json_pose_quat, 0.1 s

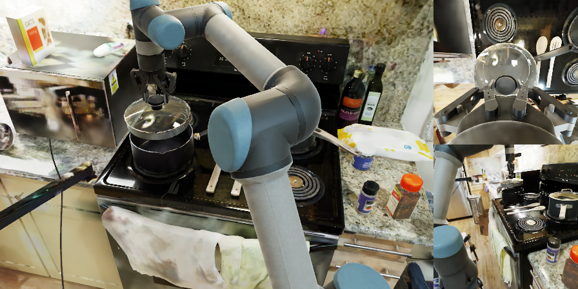R 439 588 236, -1 0 -100, 0 -100 0, 51. Camera -450 209 806, 77 16 -62, 21 -98 0
{"arm": {"position": [0.439, 0.588, 0.236], "rotation": [0.002, 1.000, -0.001, -0.003], "gripper": 0.051}}

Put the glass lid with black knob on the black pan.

{"arm": {"gripper": 0.011}}
